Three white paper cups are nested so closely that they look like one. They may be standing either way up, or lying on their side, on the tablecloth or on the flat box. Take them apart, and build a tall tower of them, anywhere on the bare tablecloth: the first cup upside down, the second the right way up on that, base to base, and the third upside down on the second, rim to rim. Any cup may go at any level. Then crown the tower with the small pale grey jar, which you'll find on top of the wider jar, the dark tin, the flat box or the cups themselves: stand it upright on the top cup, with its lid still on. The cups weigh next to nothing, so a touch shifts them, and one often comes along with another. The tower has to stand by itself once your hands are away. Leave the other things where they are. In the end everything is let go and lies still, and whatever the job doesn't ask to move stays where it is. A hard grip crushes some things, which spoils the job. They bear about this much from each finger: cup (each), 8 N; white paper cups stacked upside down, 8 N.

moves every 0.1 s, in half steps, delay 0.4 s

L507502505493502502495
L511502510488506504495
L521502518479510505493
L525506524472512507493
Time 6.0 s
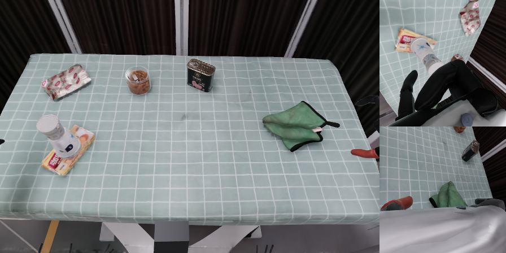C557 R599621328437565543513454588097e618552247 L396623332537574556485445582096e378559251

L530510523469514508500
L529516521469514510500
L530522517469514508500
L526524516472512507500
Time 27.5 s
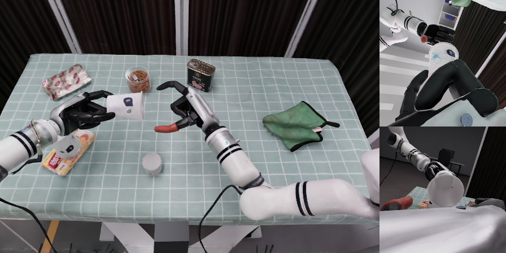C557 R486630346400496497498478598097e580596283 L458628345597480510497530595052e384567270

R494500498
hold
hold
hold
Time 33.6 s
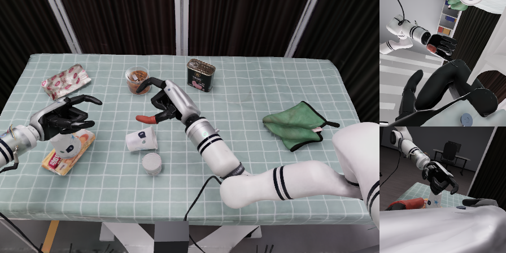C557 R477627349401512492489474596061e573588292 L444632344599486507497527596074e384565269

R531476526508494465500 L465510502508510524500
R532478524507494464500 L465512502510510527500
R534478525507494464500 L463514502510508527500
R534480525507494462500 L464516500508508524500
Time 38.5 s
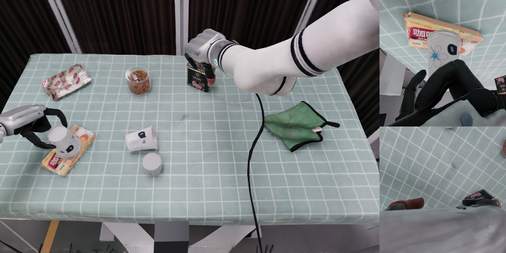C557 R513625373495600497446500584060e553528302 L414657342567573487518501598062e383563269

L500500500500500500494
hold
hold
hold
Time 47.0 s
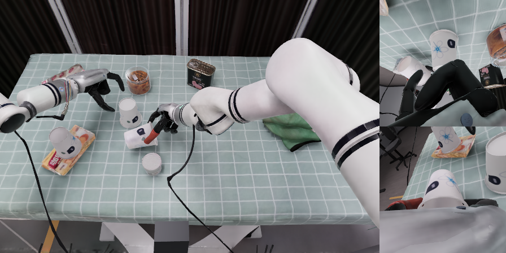C557 R475661350420548464486544589061e542560305 L448653374566574485522500598075e401567292

R490470516526478482500 L469490480501498509500
R489468513526476482500 L473488480500498506500
R489468513526476482500 L473488480500498506500
R491468514526476480500 L471488479502498507500
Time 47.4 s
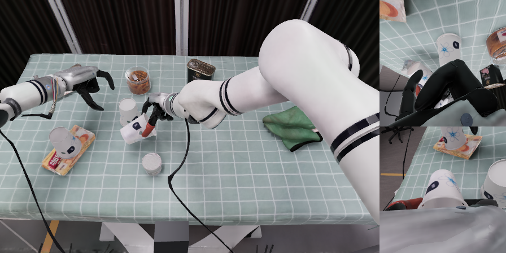C557 R473656353433564462476530592061e538554304 L441650371562577486522500598075e395562288

R489470513526476480500 L471488479501498504500
R488470515526478482500 L471488481501498504500
R489470513526478482500 L471488481502498507500
R489468513526476482500 L474492478502498507500
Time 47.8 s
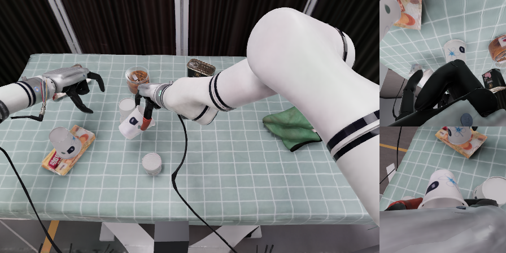C557 R471650355450579465463518591061e533549303 L436648366557581487521501598075e391558284

R489468513526476482500 L474496478502498507500
R488470515526476482500 L473502475500498506500
R486470514526476482500 L473506473500498506500
R485478518526478482500 L473506473502498507500
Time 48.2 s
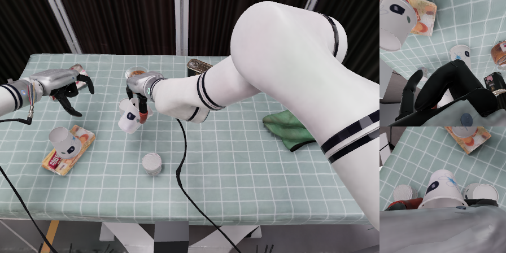C557 R469644358467590473450508586061e529545301 L430645362553584488521500598075e388555280

R484486520526478482500 L474506472500498506500
R480494520526476482500 L473506473500498506500
R479496522524476481500 L473506473502498507500
R479496522524476481500 L473506473502498507500
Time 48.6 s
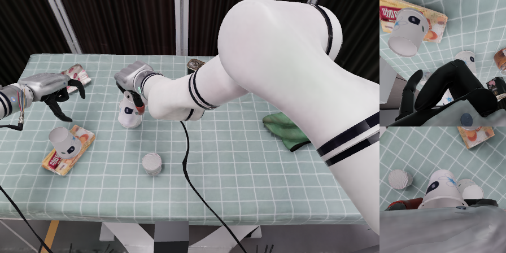C557 R466638362485598488435499576061e524543298 L424646356549587490520501598075e385552276

R479498522526476482500 L474506472500498506500
R480500520526476482500 L473506473501500509500
R481498519523478483500 L477506475502500507500
R487496512514486490500 L485504484
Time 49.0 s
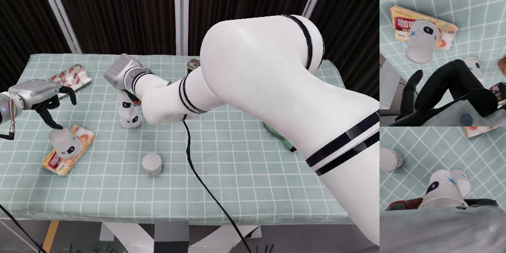C557 R463637366498600503424497565061e521546297 L419647352545589491519500598075e384551273

R490498511512490491500 L488504487499500504500
R492500512512490490500 L486504486501500504500
R490502509512488491500 L488504487501498504500
R489500507509488493500 L488504487
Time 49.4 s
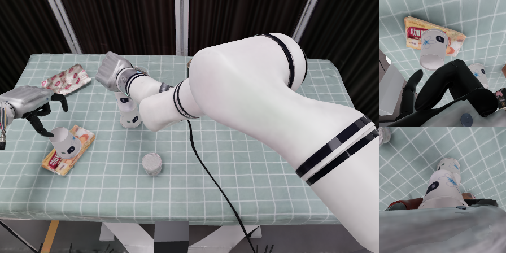C557 R460637370508598519415497552061e519550296 L415648347540591492519501598075e382549270

R495500507506494494500 L494500492
R497500508506494494500 L491502490501500503500
R493500508509492493500 L491504490
R493500508508494494500 L491504490499500502500
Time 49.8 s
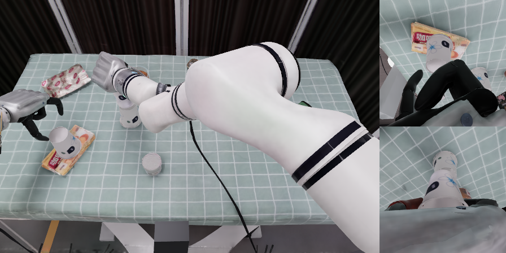C557 R458636372512596527411498546061e519552296 L413648345538592492518501598075e382549269

R499502504 L495502496
hold
hold
hold
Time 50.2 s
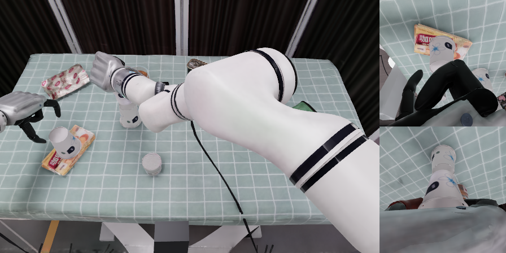C557 R457636373514594532409499542061e518554296 L411649343537592493518500598075e381549268

hold
R500504500 L503512497499502502495
R501508498499500502500 L508520496499502502495
R501514498499500504500 L514526497500502500493
R499516497 L513524498501500498493
R499514497499500504500 L510522497500500500493
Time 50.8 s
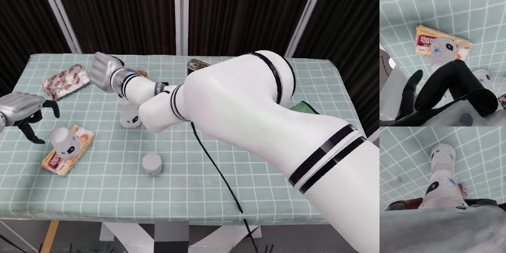C557 R457636373514593533409499542061e518555295 L411649343536593493518501598075e381550268

R499510497 L507518498500500500493
R500508500 L506516500500500500494
R498508499 L506514500
R498508499 L507514498
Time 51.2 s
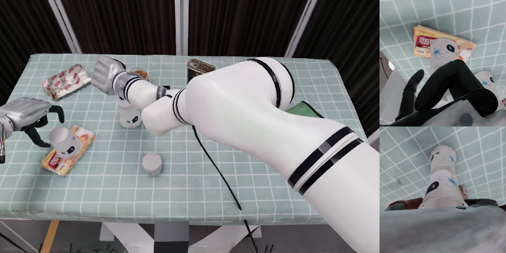C557 R457639373513594532409498542061e519557296 L413654342536593492519501598068e382554269

R499508497 L506514500
R501506498 L504510499
L502504501
hold
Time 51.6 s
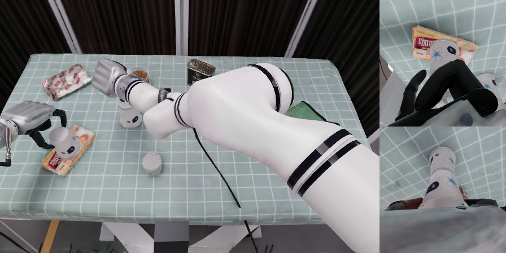C557 R457641373512594532409497542061e519559296 L414657342536593492519501598061e382556269

hold
hold
hold
R498500499499500502539 L502500501501500498495
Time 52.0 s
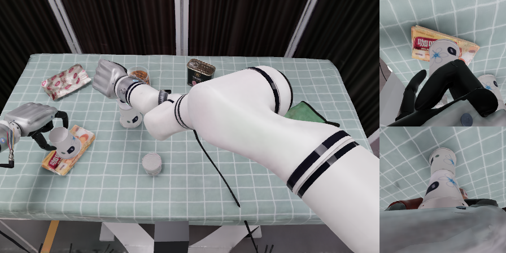C557 R457642373512594532409497542061e520560296 L414658342536593492519501598061e382557269

R498500499499500502539 L502500501501500498495
R500500500500500500518 L498502499500500500493
R500500500500500500505 L498500499500500500493
L500500500500500500493
L500500500500500500493
hold
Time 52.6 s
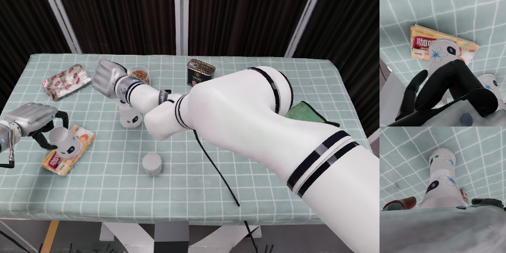C557 R457642373511594532409497542089e520560296 L415658342536593493519500598052e382558269

hold
hold
hold
R498488495 L500490500
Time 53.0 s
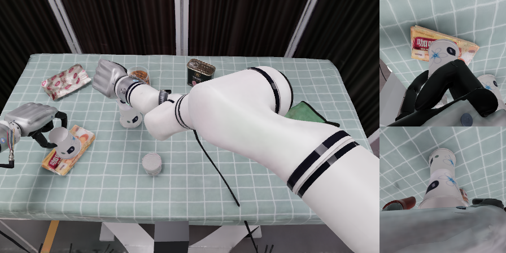C557 R457642373511594532409497542089e520559296 L415658342536593493519500598042e382557269

R496474492 L500480500
R492450487 L508454507
R492436480 L516432514
R500458470497498501500 L530430528
R512486462495496502500 L535442532500498500500
R520502456493496502500 L544448533
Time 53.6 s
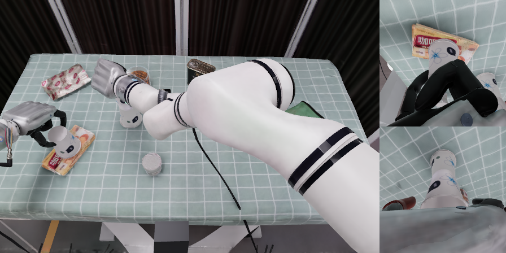C557 R457638371512594531409498542089e519555296 L415654342536593492519501598042e382553270

R511498476 L524470521
R516506472495498502500 L522470521500498500500
R525516454490496503500 L531458526
R532524441489494502500 L545444535
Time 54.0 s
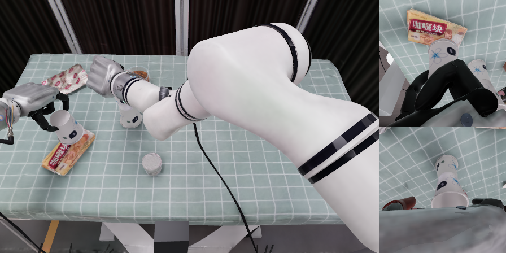C557 R458633363510595528408498540089e520545296 L422641348536593492518501598042e385543274

R518510468495496502500 L524468521
R519516471495498502500 L524470521500498500500
R525524460492496504500 L533460527
R531538449489494502500 L545446535502498501500
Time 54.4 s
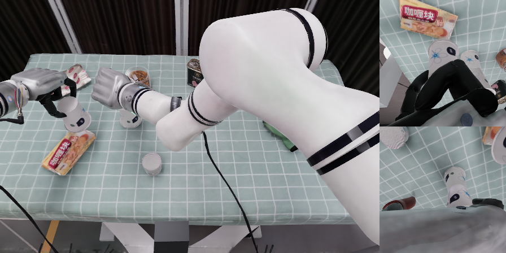C557 R463636354508597523407499537089e523543297 L429633353537593493517501599042e389536280

R520520473494498500500 L522468521
R520526475494498500500 L525468520
R524538464493496502500 L533462527
R534552453489494502500 L546450538502500501500
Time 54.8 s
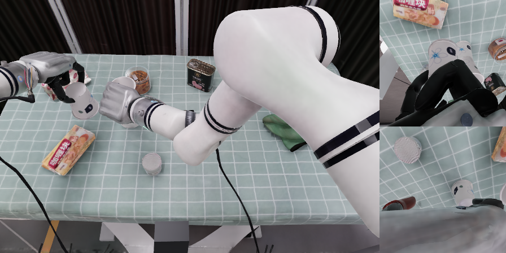C557 R467641346505598518406499534089e526544299 L435626359537593493515501599042e395530284

R531550456489494502500 L547464536
R528542463491496501500 L546478531500498500500
R522534468493496502500 L541490523
R518528474495496502500 L534494518
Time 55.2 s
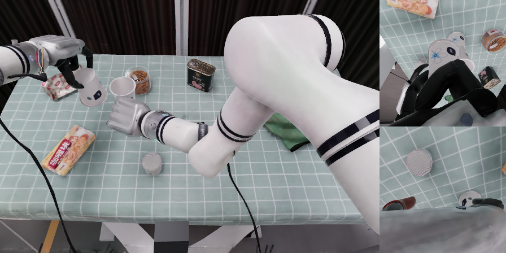C557 R471648340504599513405499532089e530548301 L442618364537593493515501599042e402524288

R513522481 L525494513
R510516484496500501500 L521498512500498500500
R509514486 L517500511
R508512488498498499500 L514500507
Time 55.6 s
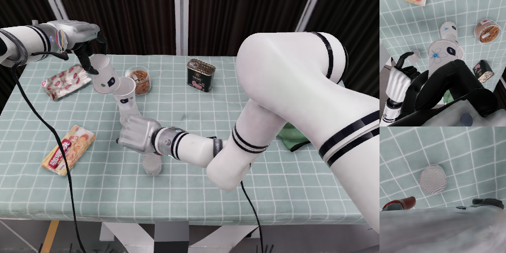C557 R476655333502600508404499529089e533554303 L450615369537593494514501599042e410520292

R508512488 L512498508
R508510490497498501500 L512498508
R508512490 L512498508
R507510492498498499500 L511500506
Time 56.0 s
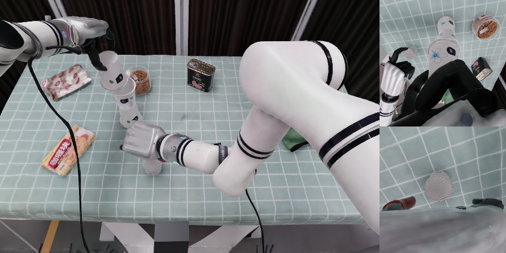C557 R478658331501600507404499528089e535557303 L454615371537593494513501599042e414520294

R504506495 L508500503
hold
hold
hold
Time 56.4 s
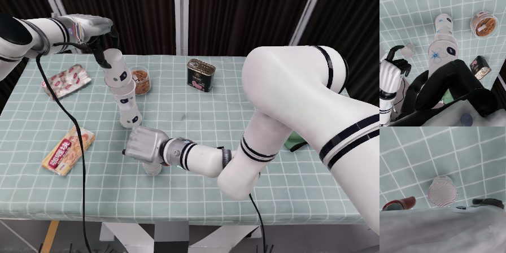C557 R479660329501600505404499527089e536558304 L456614373537593494513501599041e416520295

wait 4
R500510500500500500495 L499508502
R500518500498500499495 L500516500
R501528498498500499493 L500522500502500501500
R500530500500500500493 L502520501
R501528498500500500493 L503518499
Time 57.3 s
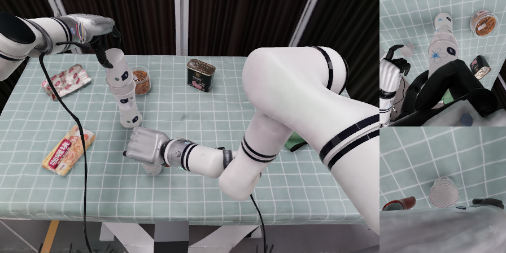C557 R479661329501600505404500527089e536559304 L457615373537593494513501599041e416521296

R498520499500500500493 L502512501
R498514499500500500493 L502508501
R500514500500500500493 L500508500
R502516501 L500508500
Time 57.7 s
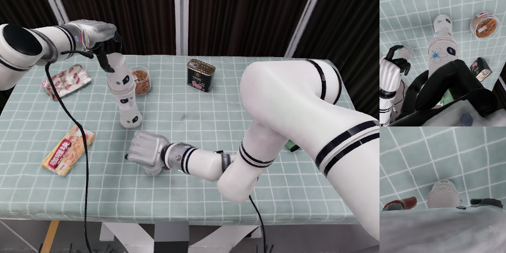C557 R479666329501600505404500527082e536564303 L457619373536593495513500599041e416524298

R502516501 L500508500
R500514500 L500508500
R501508498 L500504500
Re510504501
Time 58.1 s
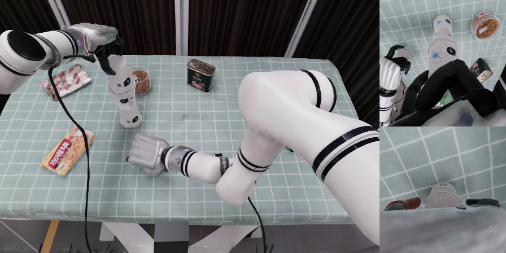C557 R479669329501600505404500527071e536567302 L457621373536593495513500599041e416526299

Re510502501
hold
R499496504
R499496504
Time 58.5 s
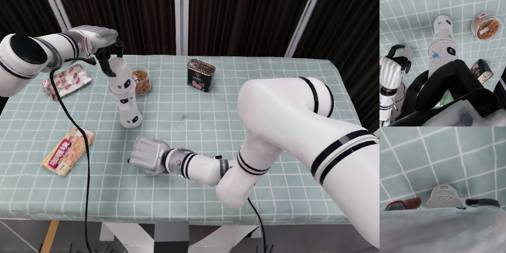C557 R479672329501600504404500527071e537569302 L457622373536593495513500599041e416527299

hold
hold
hold
hold
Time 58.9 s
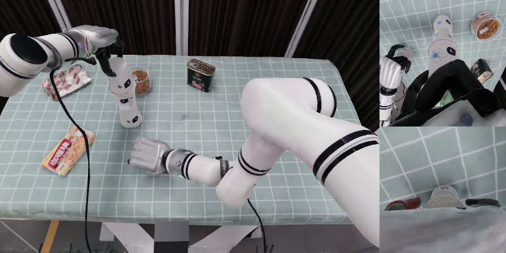C557 R479671329501600504404500527071e537569302 L457622373536593495513500599041e416527299

R500500500500500500495 L500500500499500502540
R500500500500500500495 L500500500499500502540
R500500500500500500493 L500500500500500500523
R500500500500500500493 L498500499500500500510
R500500500500500500493 L500500500500500500506
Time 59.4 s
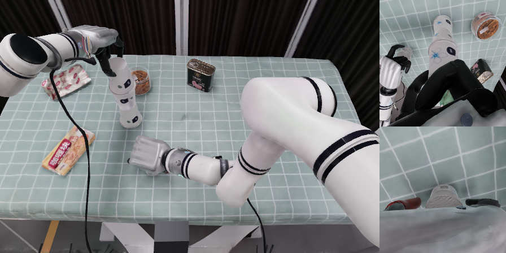C557 R479671329501600504404500527067e537569302 L457622373536593495513500599055e416527299

R500500500500500500493
R500500500500500500493
R500500500500500500495
hold
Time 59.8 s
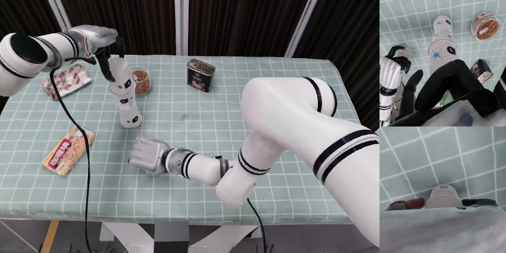C557 R479671329501600504404500527053e537569302 L457622373536593495513500599075e416526299

hold
hold
hold
R500490500 L496488501
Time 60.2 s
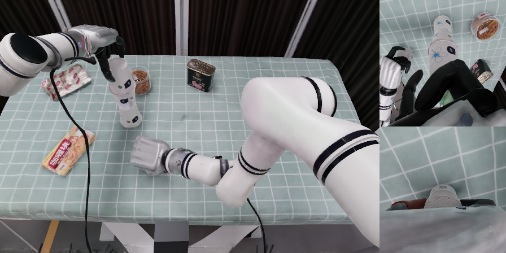C557 R479671329501600504404500527048e537569302 L457621373536593495513500599075e416526299

R500480500 L489474500
R494450511 L480452503
R491424520 L473440503
R484420533502504501500 L473456503
R483430536 L476478502
R481436536500504500500 L477492498
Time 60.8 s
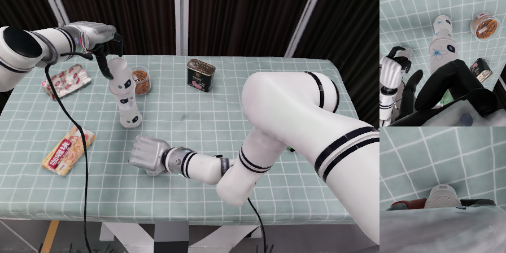C557 R479667329502600504404501527048e537564303 L455617373536593495513501599075e415523296

R487458525 L483494500
R487458523 L485496501
R486450527500502500500e508458496 L481496500
R479434539503504503500 L475498499
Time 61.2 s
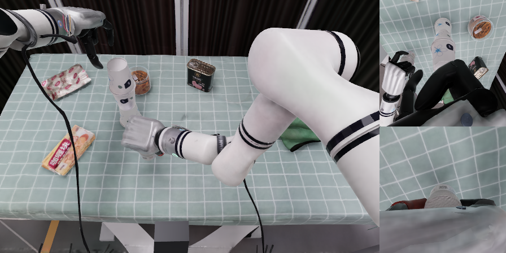C557 R476652336502600504404501529048e537551304 L451611373536593495513500599075e413518292

R487458525 L483498500
R487458525 L485498501
R485448531498502499500 L480498501
R479432541502504501500 L474498501
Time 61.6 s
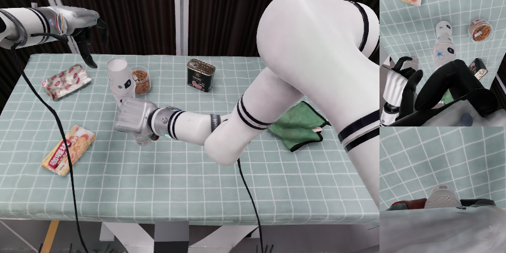C557 R473642341501600504405500531048e537542303 L448610373536593495513500599075e411517291

R486454527 L482498502
R487456525 L483498500
R485448531500502500500 L481498500
R479432541504504501500 L475498499
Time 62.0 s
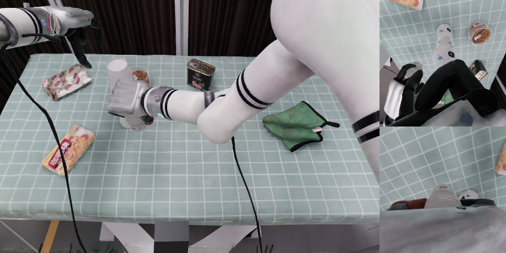C557 R470633347502600504406500533048e538535302 L444610373536593495513501599075e409518289

R484456526 L483498500
R487458525 L482498502
R485448531500502500500 L480498501
R480432544502504501500 L474498501
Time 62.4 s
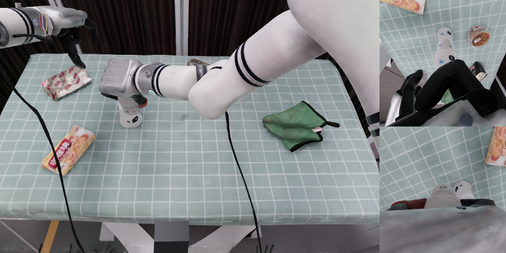C557 R467623352502600504406500534048e538529300 L441610373536593495513500599075e407518288

R488456528 L483498500
R488472534 L483498500
R485480541500504500500 L483498500
R488478547e506528513 L478498501
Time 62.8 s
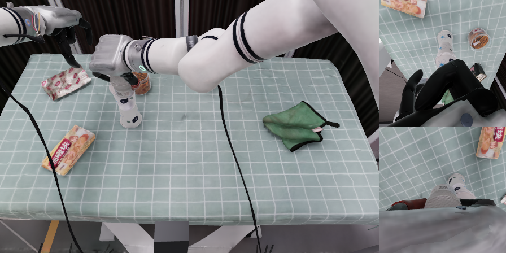C557 R463612358502600504407500536048e540526299 L438610373536593495513500599075e404519286

R489486532 L485498501
R496492524 L487498500
R497500520 L489498500
R495502519500504500500 L489498500
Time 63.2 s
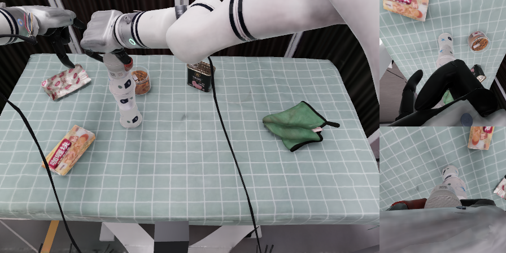C557 R460607365502600505407500537048e541529300 L435610373536593495513500599075e403519285

R496502518e496520505 L491498501
R495500513 L493498502
R498502516 L491498501
R498504516 L492498499
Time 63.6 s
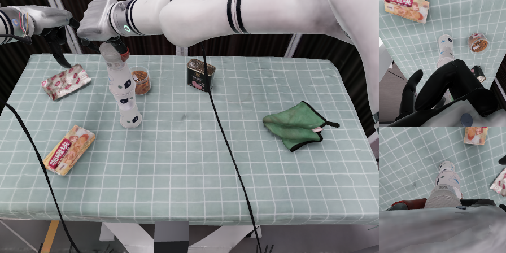C557 R459605370502600505408500539048e543534303 L434610372536593495513500599075e401519284

R497504514 L492498499
R501504509 L496498501
R502504505 L496500501
R503504503e494496498 L496500501
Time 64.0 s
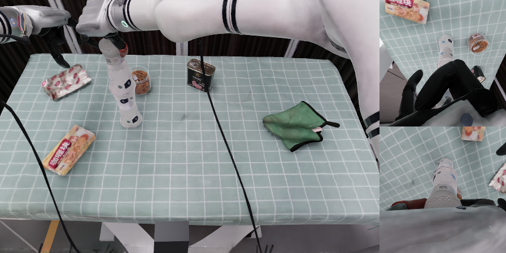C557 R458605372502600505408500538048e542538304 L433610373536593495513500599075e401520284

R502504501e494494498
R499498502
R499496504
R503502503
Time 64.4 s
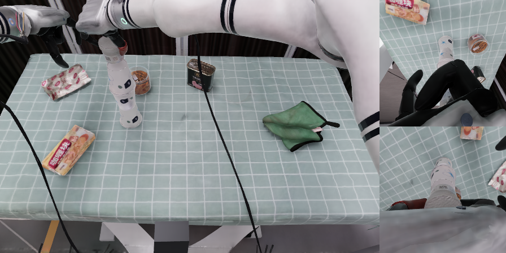C557 R458606373502600505408500538048e542540304 L432610372536593495513500599075e401520284

R504504501
hold
hold
hold
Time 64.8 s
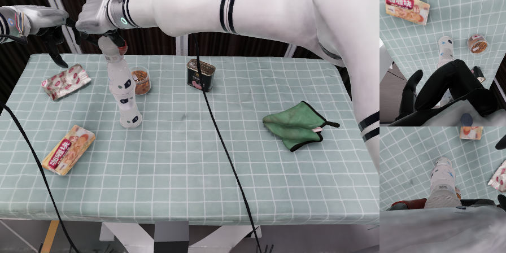C557 R458605374502600505408500539048e542540304 L432610373536593495513500599075e401520284

R500508500
R498514499499500502500
R498516499497500503500
R500508500
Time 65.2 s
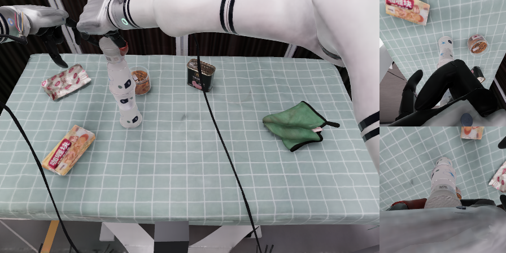C557 R458605374502600505408500539048e542540304 L432610373536593495513500599075e401520284

R500508500
R498512499
R498514499
R499506502
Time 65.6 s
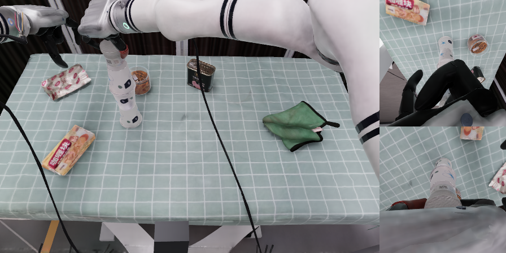C557 R458608374500600504408499539048e542542305 L432610373536593495513500599075e401520284

R501502503
hold
hold
hold
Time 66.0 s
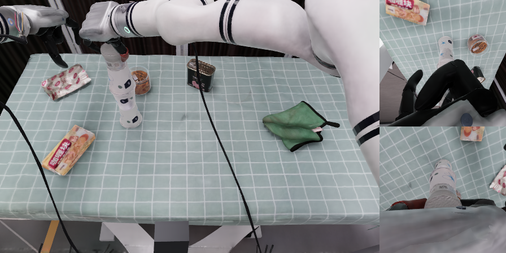C557 R458610373500600503408499539048e542543305 L432610373536593495513500599075e401520284

hold
R500498500500500500540
R500498500500500500540
R500500500500500500520
R500500500500500500507
R500500500500500500505
